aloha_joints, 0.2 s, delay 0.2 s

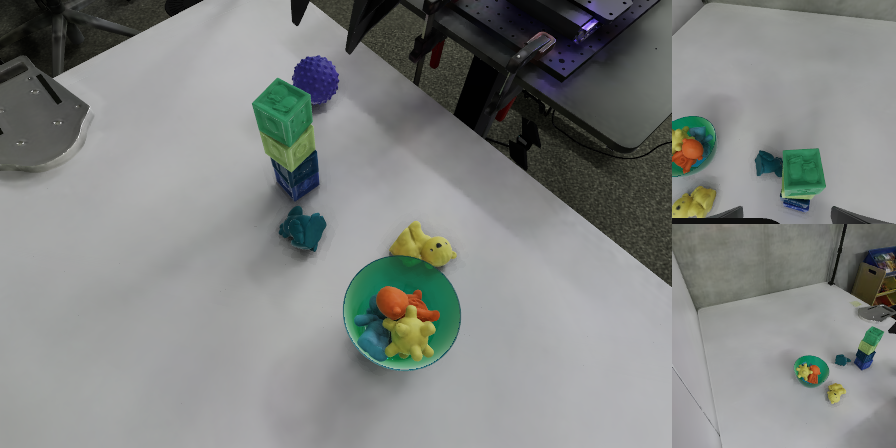R joints -13 104 80 -14 -19 -15, 489 -66 288, 80 15 -58, 19 -98 0, 74. Camera 756 258 627, -29 -34 -89, -75 66 -1
[-0.226, 1.810, 1.390, -0.246, -0.336, -0.255, 1.00]

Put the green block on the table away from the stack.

[-0.268, 1.927, 1.423, -0.187, -0.428, -0.320, 1.00]
